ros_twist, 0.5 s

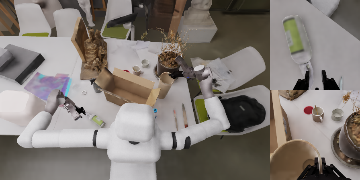R 524 -271 308, 42 57 -71, 77 -64 -6, 6. L 238 428 102, -18 -33 -93, -64 75 -15, 28. Camera -140 2 1215, 49 0 -87, 3 -100 1

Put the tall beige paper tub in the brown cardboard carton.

right_twist: {linear: {x: 0.000, y: 0.000, z: 0.000}, angular: {x: 0.00, y: 0.00, z: 0.00}}
right_gripper: {position: 0.000}
left_twist: {linear: {x: -0.001, y: 0.112, z: -0.049}, angular: {x: 0.29, y: -0.12, z: -0.19}}
left_gripper: {position: 0.028}
